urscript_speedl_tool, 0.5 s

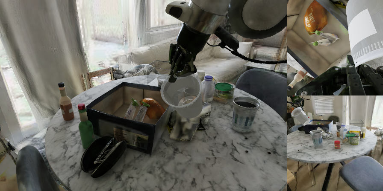R 81 214 558, -31 91 29, 26 37 -89, 6. Camera 485, -1 44 90, 100 3 0

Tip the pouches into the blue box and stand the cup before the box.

speedl(in_tool([0.034, 0.105, 0.039, -0.31, -0.39, 0.30]), a=5)
rq_move(255)
